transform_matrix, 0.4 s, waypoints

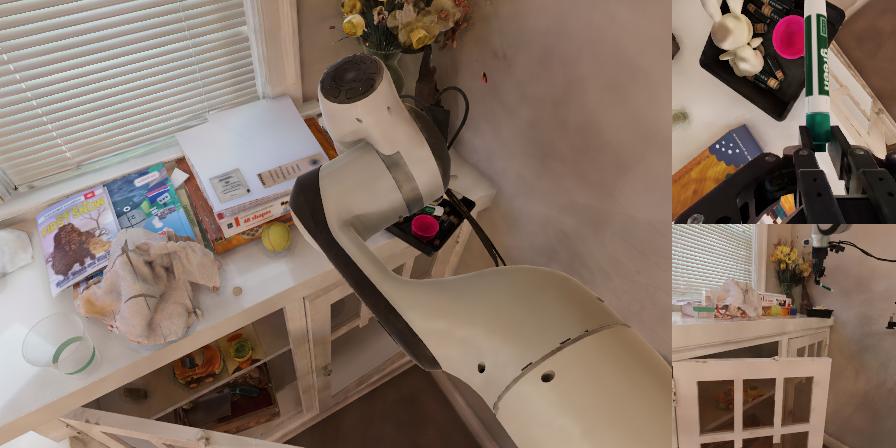R 615 -417 586, 10 -40 -91, -57 73 -38, 18. Camera 307 4 1153, 45 -43 -78, -69 -72 1
matrix: -0.819 -0.566 0.097 0.615 -0.553 0.732 -0.398 -0.417 0.154 -0.379 -0.912 0.586; gripper: 0.018

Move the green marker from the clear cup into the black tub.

matrix: -0.711 -0.702 0.026 0.638 -0.654 0.648 -0.391 -0.503 0.258 -0.296 -0.920 0.518; gripper: 0.000
